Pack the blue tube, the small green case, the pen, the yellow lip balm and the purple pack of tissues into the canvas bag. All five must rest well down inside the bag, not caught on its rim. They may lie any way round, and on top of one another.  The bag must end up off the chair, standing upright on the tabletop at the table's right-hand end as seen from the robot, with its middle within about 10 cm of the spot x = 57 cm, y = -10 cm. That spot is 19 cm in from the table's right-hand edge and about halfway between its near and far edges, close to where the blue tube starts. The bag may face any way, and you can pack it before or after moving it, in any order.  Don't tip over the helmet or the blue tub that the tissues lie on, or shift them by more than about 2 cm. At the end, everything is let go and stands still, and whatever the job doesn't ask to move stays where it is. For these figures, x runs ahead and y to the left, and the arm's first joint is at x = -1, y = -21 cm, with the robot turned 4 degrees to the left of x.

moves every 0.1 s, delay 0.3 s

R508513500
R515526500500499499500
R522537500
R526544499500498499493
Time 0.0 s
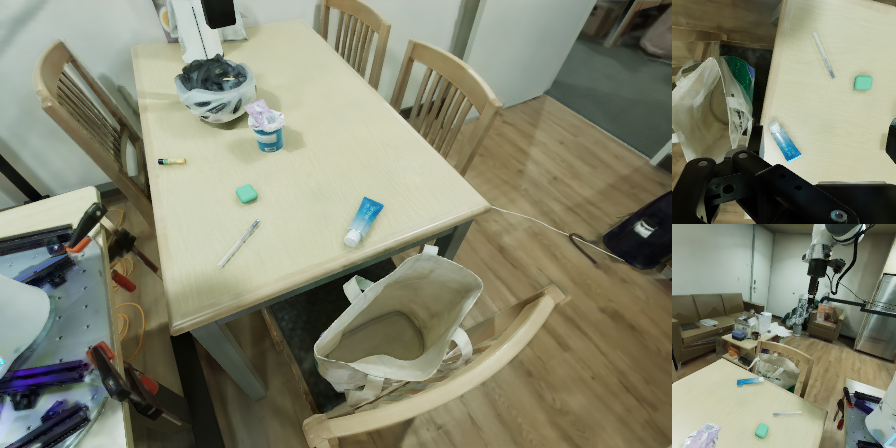C551 R472525329490599507442488580088e364458291

R527546498499498499493
R527545499500497499494
R527544499500497498500
R527543499500497498500
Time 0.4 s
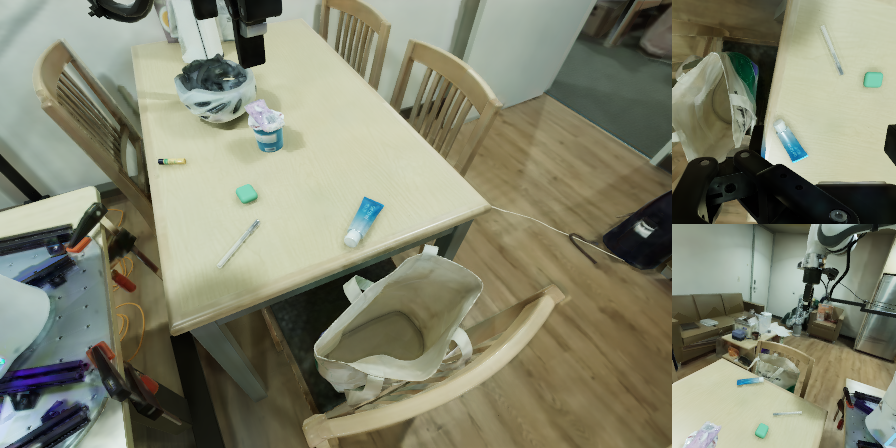C551 R477535329491599507442489580083e368458293

R526542499500498498500
R526542500501498498492
R526543500501498498492
R525542500502498498494
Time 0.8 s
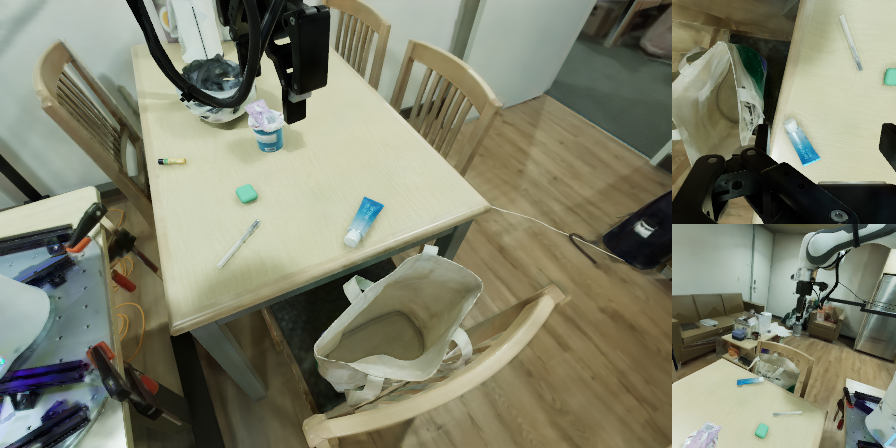C551 R486549329492600504440491579080e377458297

R526543500501498499500
R526543500501498499500
R527542501501498498500
R529542501501498498493
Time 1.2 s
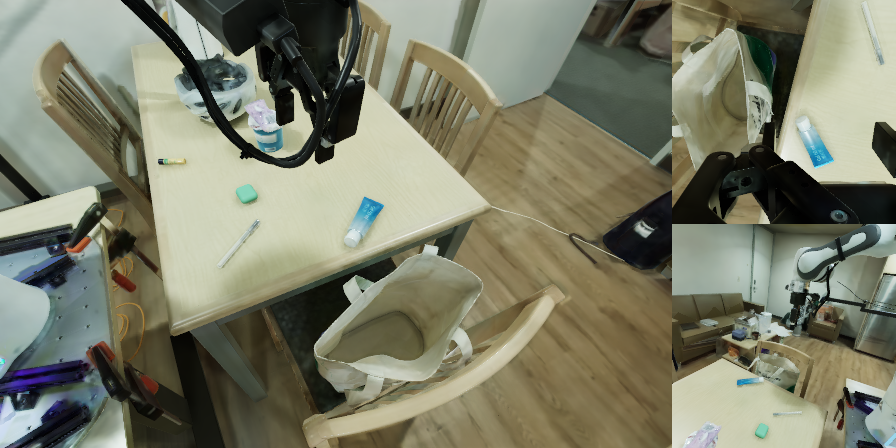C551 R492560329493600504439493579072e385459301

R530541501501498498493
R531540500501498499495
R532540500501498499500
R533541500501498498500
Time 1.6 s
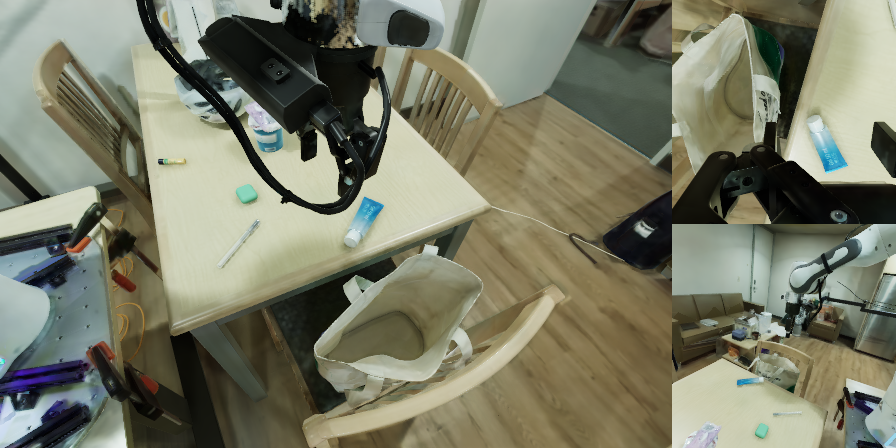C551 R500575328494600503437494578065e395462306

R533541500501498498500
R532541501501497498492
R532542501501497498492
R532541502501498498494
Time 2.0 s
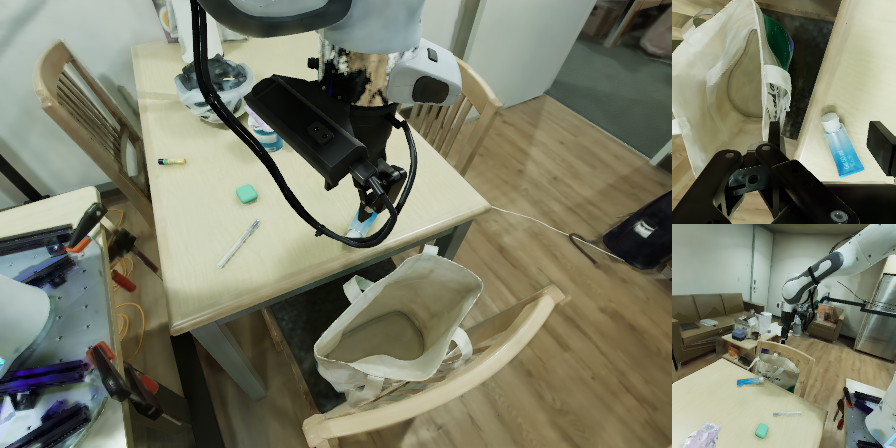C551 R506585328494600503436494577065e404465310

R531542502
R531543503501498498500
R530543503501497498500
R527545503501498498495
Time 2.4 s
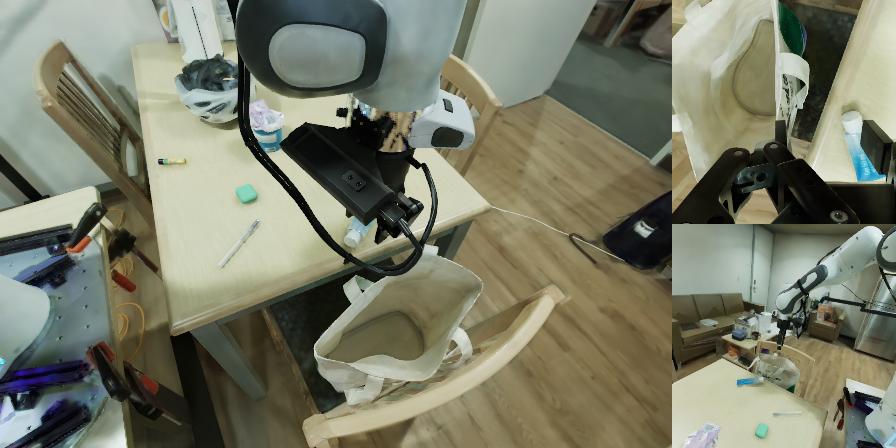C551 R513598327495600502435495576057e414471314

R523546504501498498495
R520545504501498499495
R516533504
R513528503
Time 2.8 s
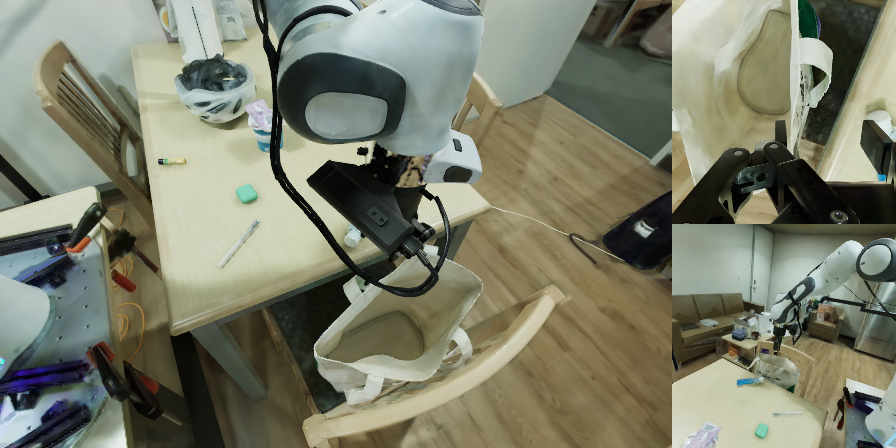C551 R520612327496600501434497575053e424480318

R511523503502499498500
R508520503503500498500
R507518503503500498500
R506515503
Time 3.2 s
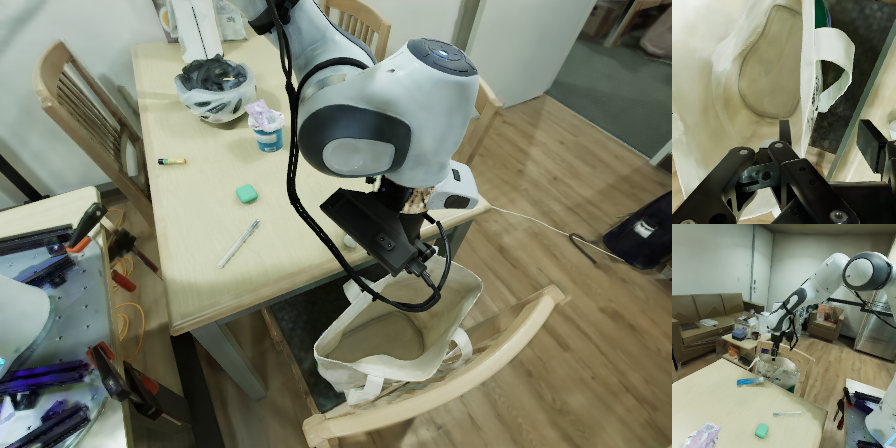C551 R522622327496600500433497574052e429486320

R506513503
R505511503
R505510503
R505510503
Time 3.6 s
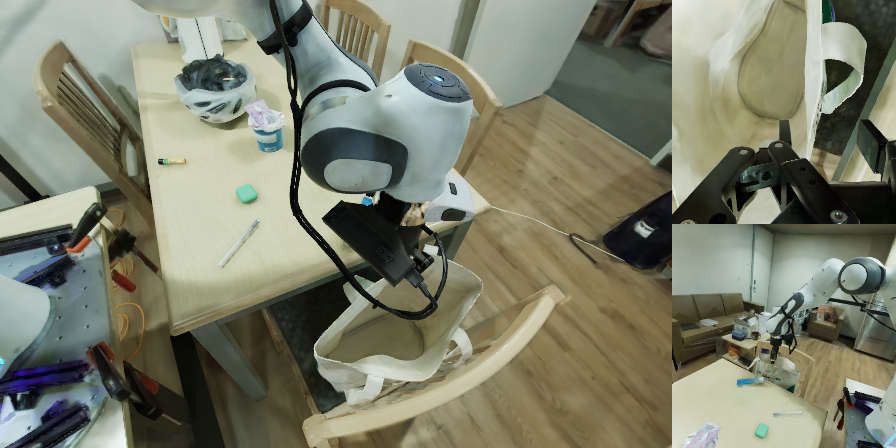C551 R523627327497600501433497574052e432489320

R505509503
R505507503
R505504503
R504502502
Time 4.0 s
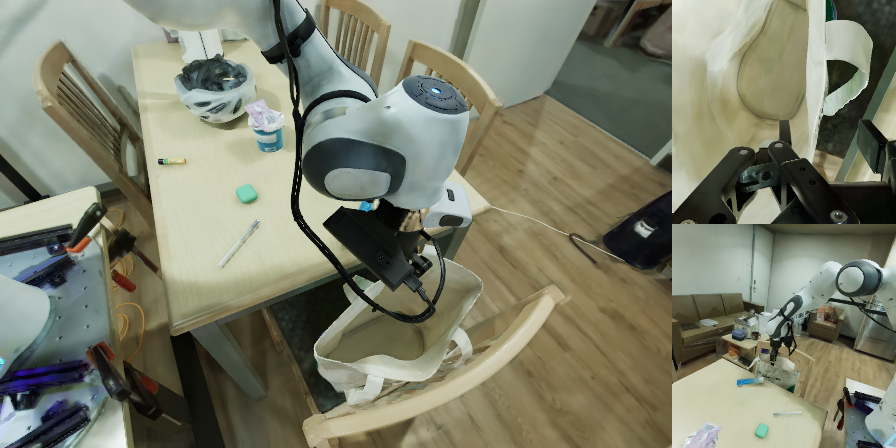C551 R523631328497600501433497574052e433491320

R504501502
R504500502
R503500502
R502501501
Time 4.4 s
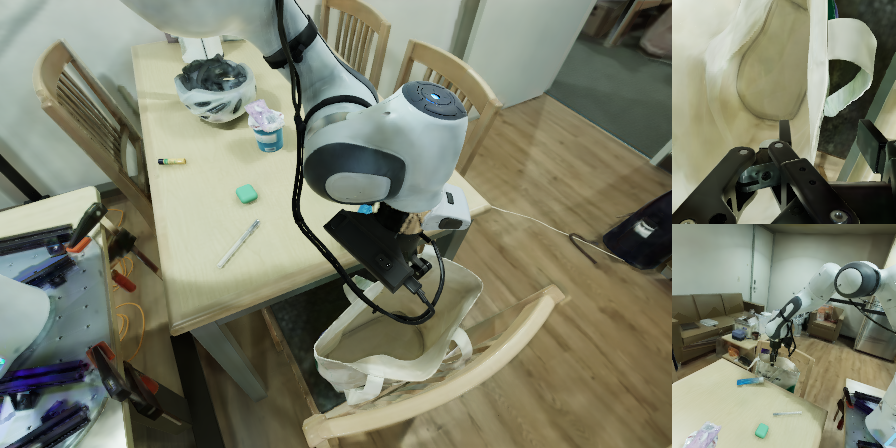C551 R523632328497600501433497574052e434492320

hold
hold
hold
hold
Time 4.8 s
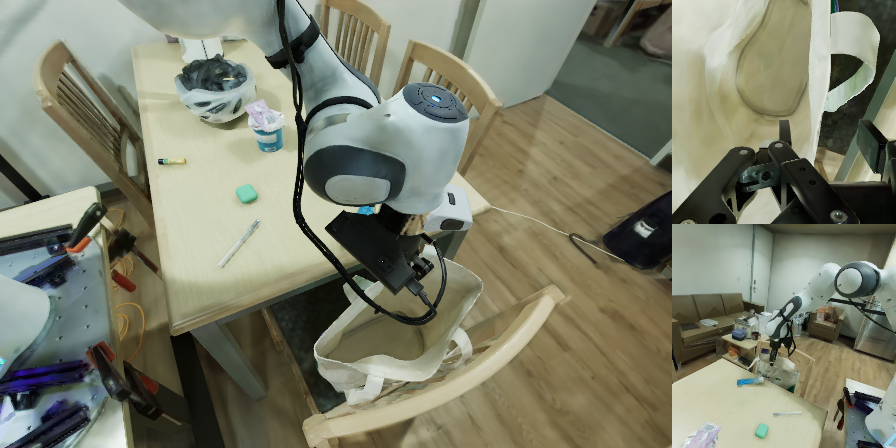C551 R524631328498600503433497574052e434492320

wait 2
R499511500
R499520501499499501500
R499527501
R500522501
R502520500
R502516500
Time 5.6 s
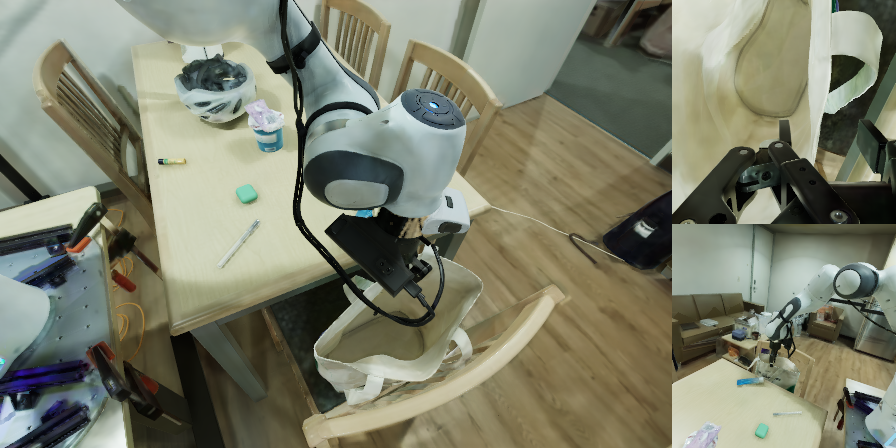C551 R524634328497600503433496574052e435493320

R502513500
R502512500
R501511501
R501510501
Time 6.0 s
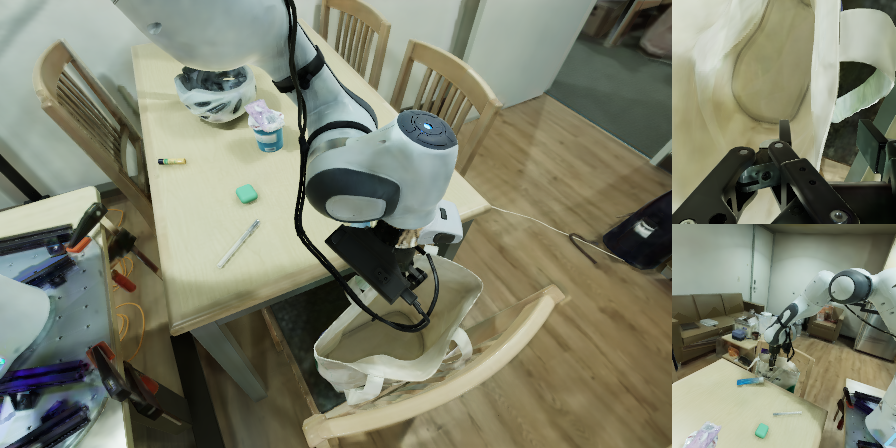C551 R524641329497600502432497573052e438498321

R501510501
R501510501
R501507500
R501504500
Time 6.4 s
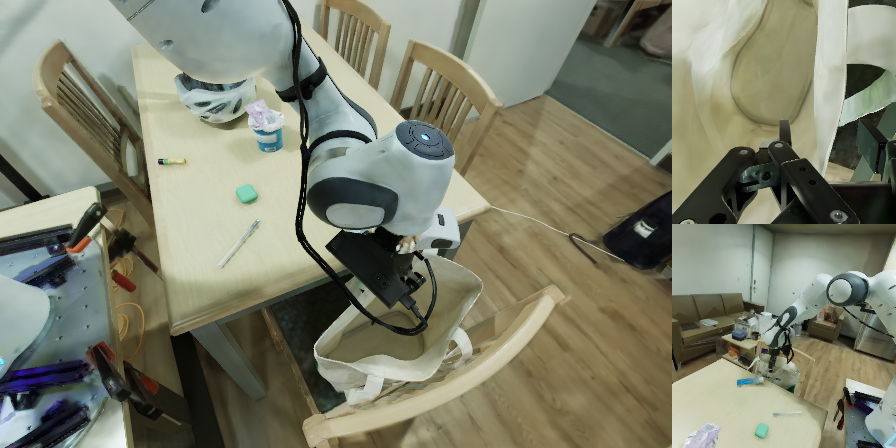C551 R524644329497600502432497573052e439500321

R501501500500499500460
R501500500500499500460
R500499500500499500460
R499500500500499500460
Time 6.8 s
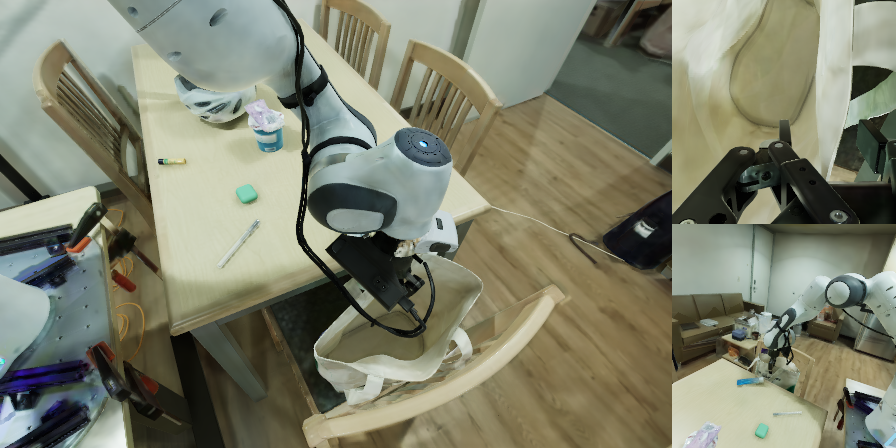C551 R524646329497600502432497573051e440501321

R499500500500500500468
R499500500500500500477
R499500499500500500486
R499500499500500500488
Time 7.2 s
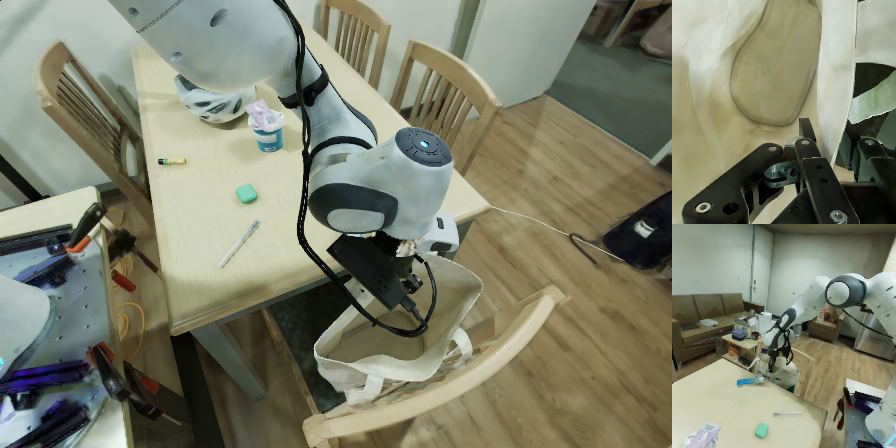C551 R524646329497600502432497573014e440502321

R499500500500500500488
R499500500500500500488
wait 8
R499475500
R499451500
R499427500
R495410498
R491426496
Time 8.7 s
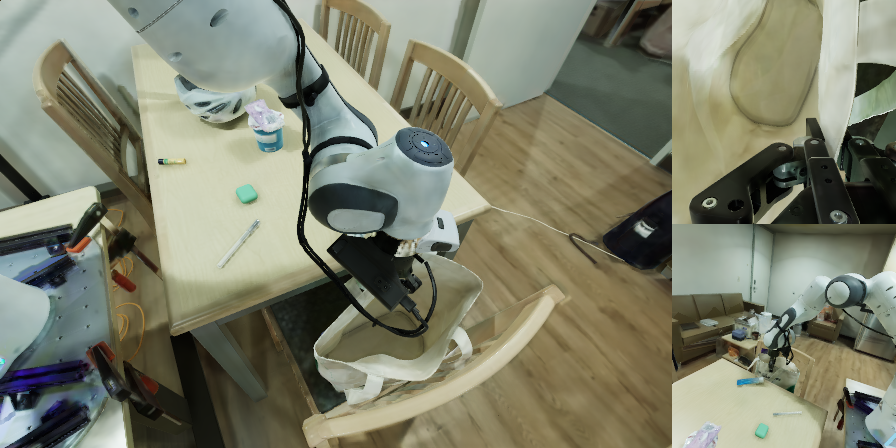C551 R525645329498600502432497573012e439500321

R488426495498501502490
R486426495497501503490
R487421495497501503490
R488413496497502502490
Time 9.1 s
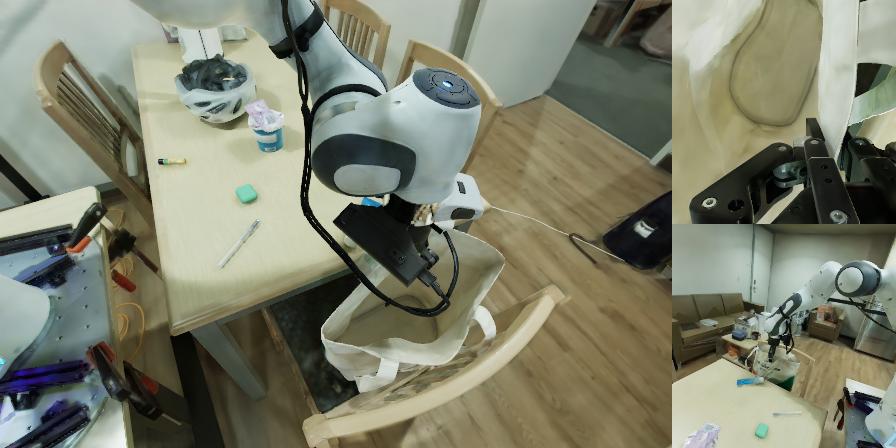C551 R528626330499600504431496572012e433490319

R489409496497502502490
R489408495497502502490
R490409495498502502490
R492409495498503501490
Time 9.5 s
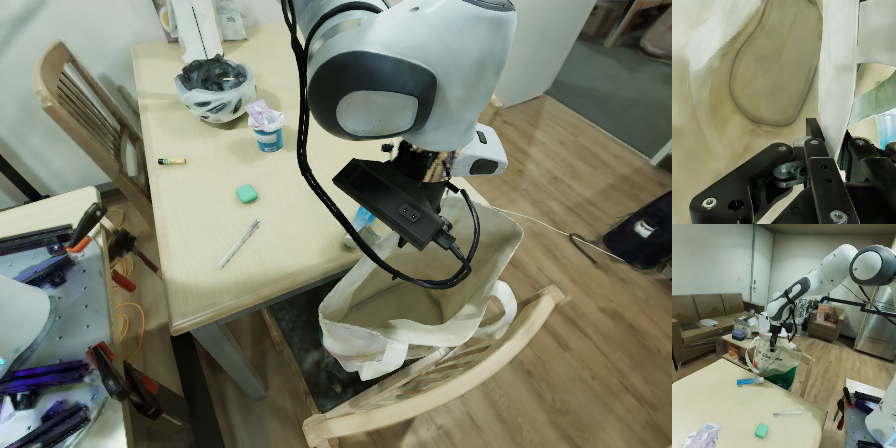C551 R527605330498600504430496571012e425481317

R494410495497503501490
R495411495497503501490
R496417501497503501490
R497424506497503501490
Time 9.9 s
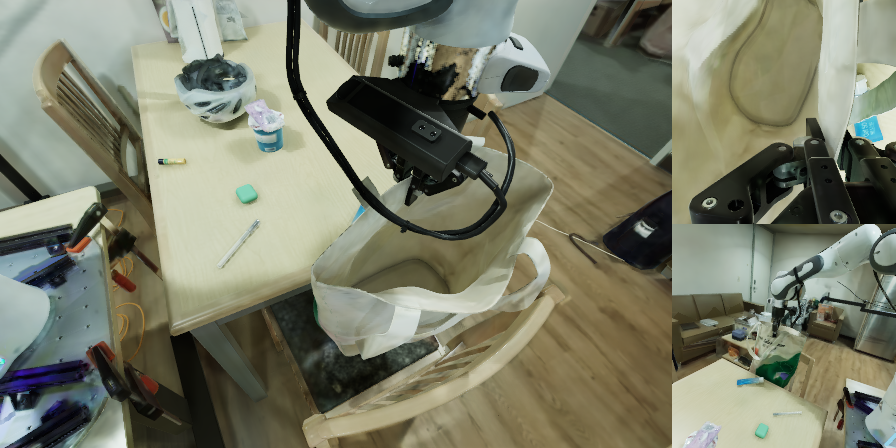C551 R525577330498600505430495571012e414471313

R498441518504505502490
R498456528510507504490
R498471538515509505490
R499480544518509505490
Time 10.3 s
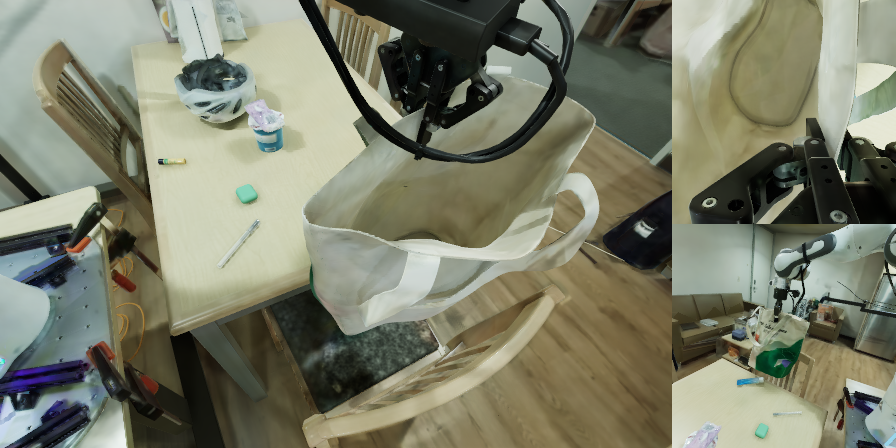C551 R525557332498600506430494571012e409468311

R500486547518509505490
R501489548518508505490
R502493548518509505490
R504495549519509504490
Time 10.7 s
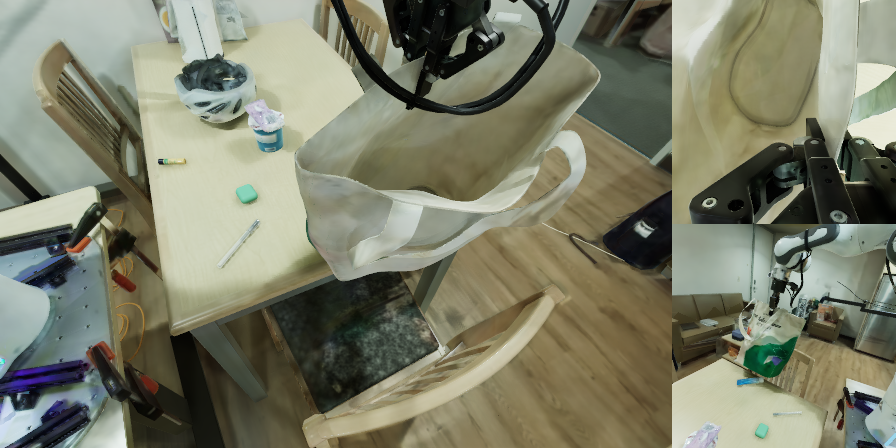C551 R524549344497597522434481573012e408467311

R506498549519509503490
R506500549519509503490
R504504548519509503490
R502507547519508502490
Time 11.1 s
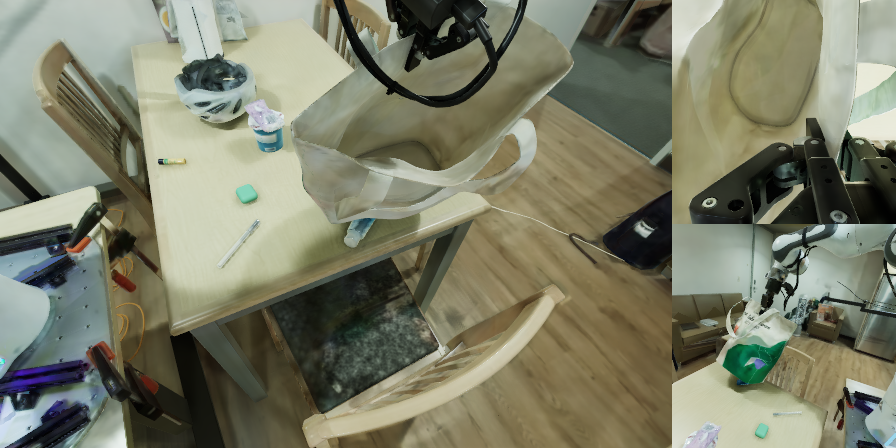C551 R524548359496591541440464571012e410468311

R501511546518507501490
R499514544518506501490
R499515543518505501490
R499516542518504501490
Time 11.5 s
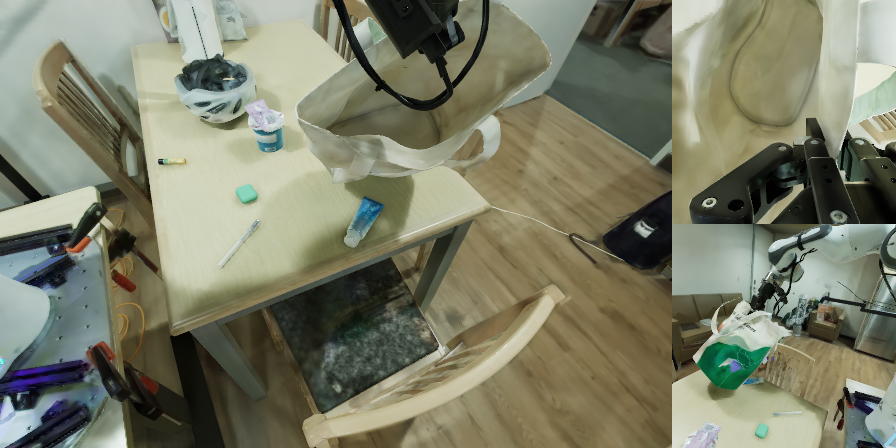C551 R526551376498579561447448567012e412470313

R499517542518504501490
R499518541518504501490
R499520540518503501490
R498522539517502500490
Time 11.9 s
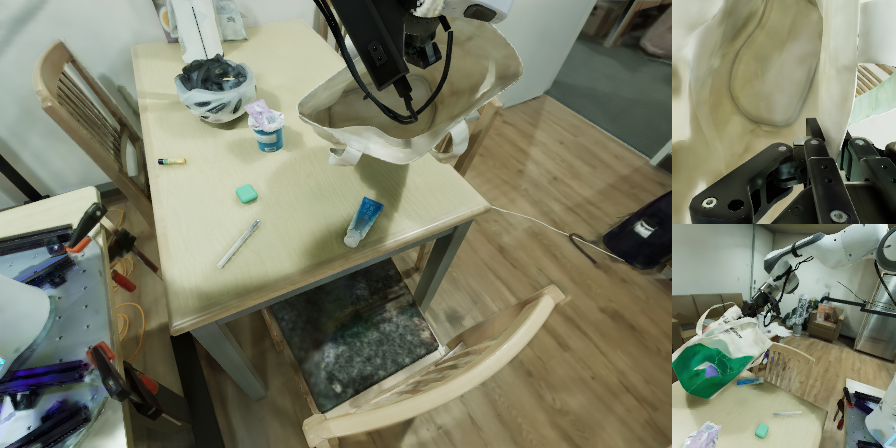C551 R525556388501569573450437560012e414472315

R498523538517502500490
R499523538517501500490
R499523538517501500490
R499523538517501500490
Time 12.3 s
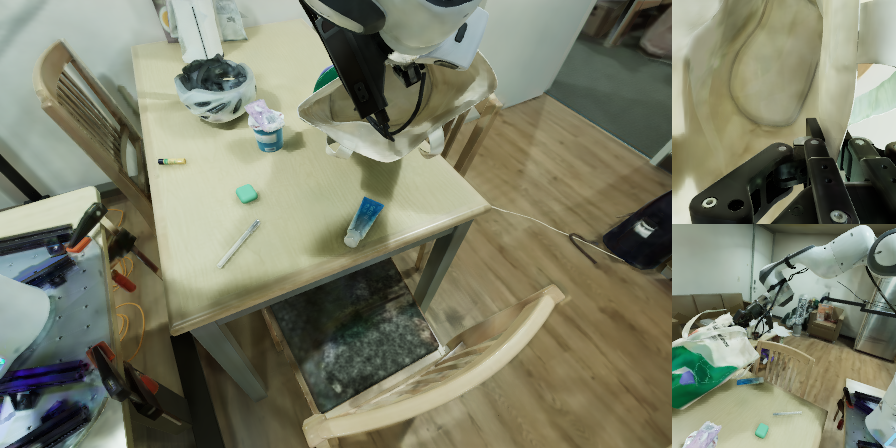C551 R524565400503555584453427550012e419476317

R500523538516500500490
R501523538516499500490
R502522538515498500490
R502522538516497500490
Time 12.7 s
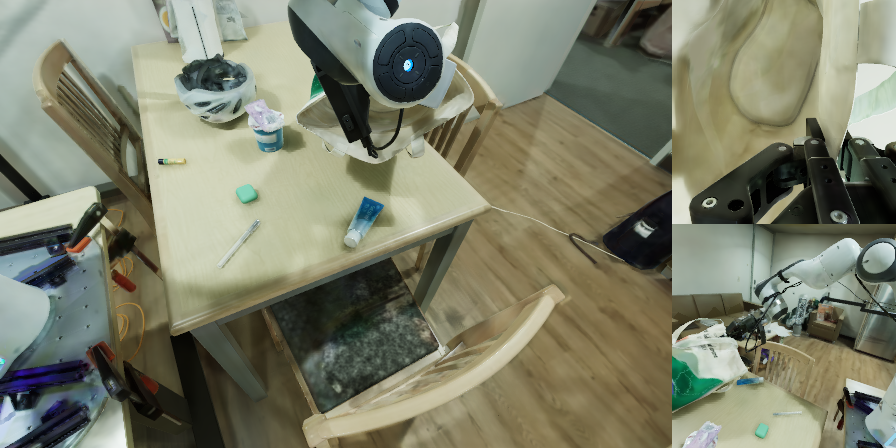C551 R521577411504540591454419538012e426483320

R502522537516497500490
R502523537516496500490
R502524535516496500490
R503523533516496500490
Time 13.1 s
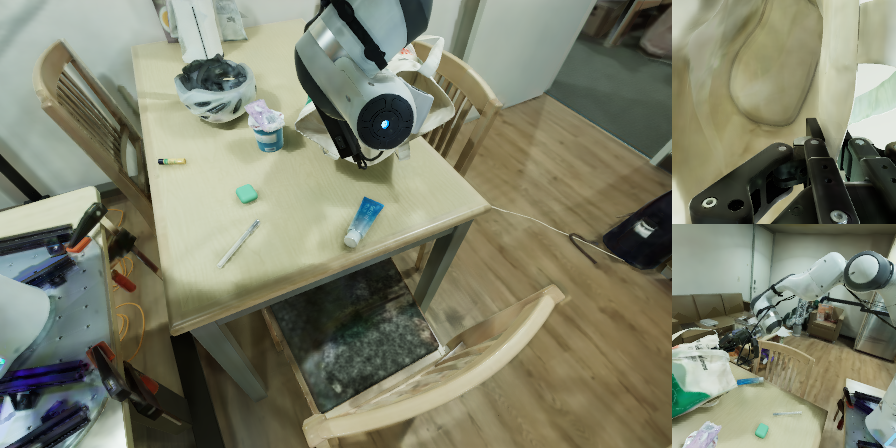C551 R519586419504532595455416530012e432490322

R504520530515497500490
R506513524513498500490
R507509519511498500490
R508504514509498500490
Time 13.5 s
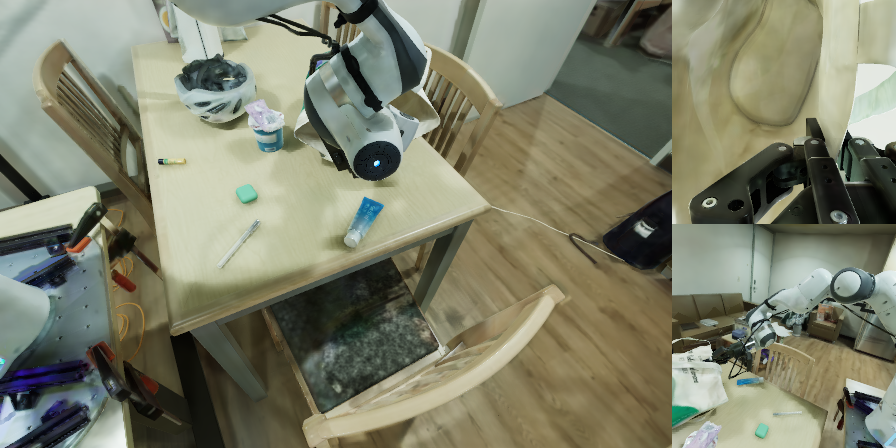C551 R517598428501522598455413520012e438502325

R507503511507498499490
R506500509505499499490
R505501507504499499490
R504501506504499499490
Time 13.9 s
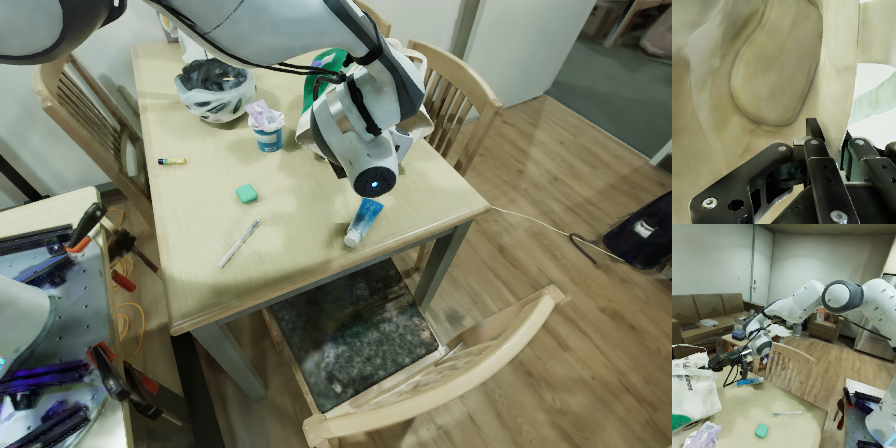C551 R517604432500516599455412514012e442510326

R503503506504499500490
R503505505503499500490
R503506505503499500490
R502507504
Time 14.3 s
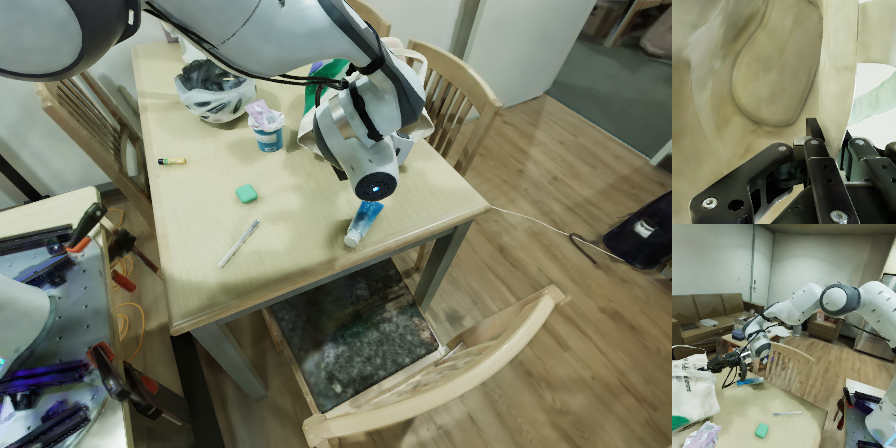C551 R518606433500514599455412512012e443513327

R502505504
R502504504
R502502504502499499531
R502501503502499499531
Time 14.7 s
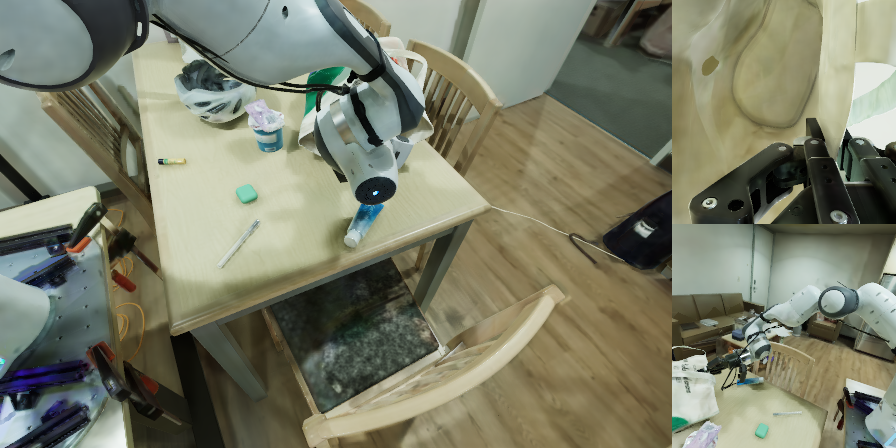C551 R518608433500513599455411511012e444515327

R502501503502499500531
R503499503502499500523
R502498503502499500514
R501497503501499500506
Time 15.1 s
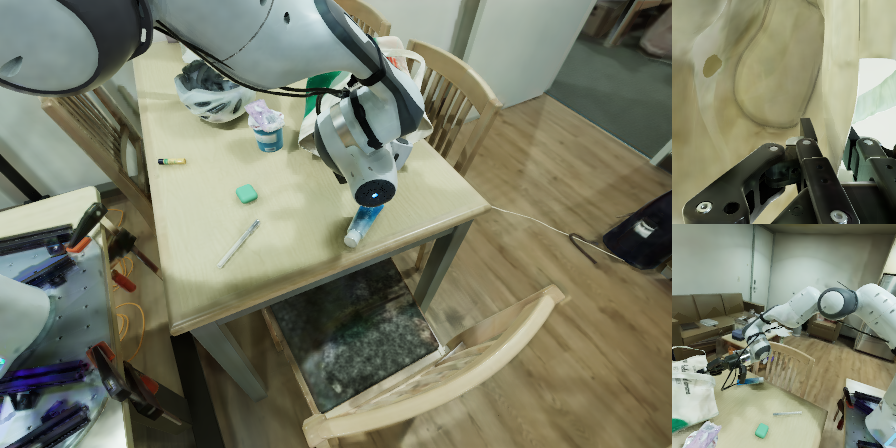C551 R518609434500513599455412511025e444516327

R500498502
R499499501
hold
hold
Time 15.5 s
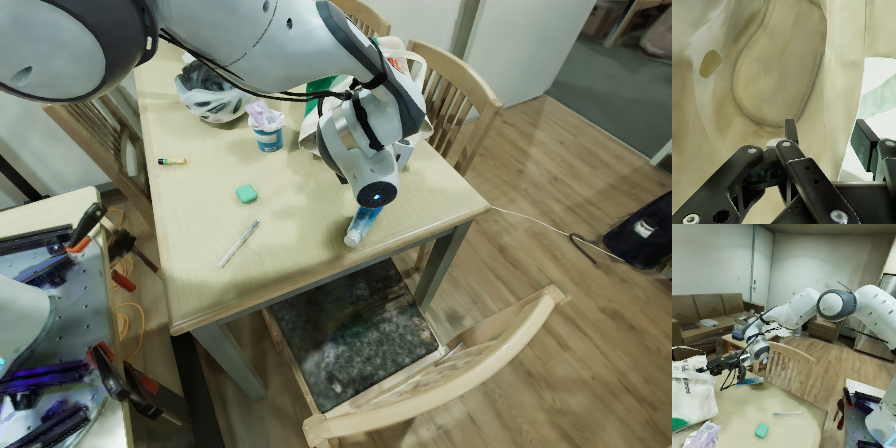C551 R519608434500511599454412510044e444518327

hold
hold
hold
hold
